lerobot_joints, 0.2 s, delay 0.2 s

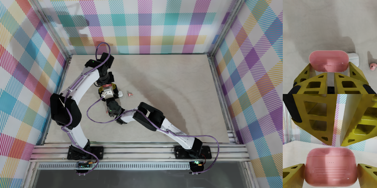R joints 64 153 98 70 48 -14, 388 201 114, 95 26 17, 25 -97 8, 60. L joints -21 103 94 -63 -12 -30, 389 198 160, 33 10 -94, 22 -98 -3, 7. Camera -150 -24 942, 50 1 -87, 0 -100 -1
{"right_j1.pos": 63.9, "right_j2.pos": 153.2, "right_j3.pos": 97.7, "right_j4.pos": 69.6, "right_j5.pos": 47.5, "right_j6.pos": -14.3, "right_grip.pos": 64, "left_j1.pos": -20.7, "left_j2.pos": 103.4, "left_j3.pos": 93.6, "left_j4.pos": -63.2, "left_j5.pos": -12.2, "left_j6.pos": -30.5, "left_grip.pos": 8}

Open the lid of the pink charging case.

{"right_j1.pos": 63.9, "right_j2.pos": 152.3, "right_j3.pos": 97.6, "right_j4.pos": 71.8, "right_j5.pos": 48.9, "right_j6.pos": -13.5, "right_grip.pos": 21, "left_j1.pos": -21.2, "left_j2.pos": 102.0, "left_j3.pos": 93.4, "left_j4.pos": -62.8, "left_j5.pos": -12.5, "left_j6.pos": -31.4, "left_grip.pos": 7}
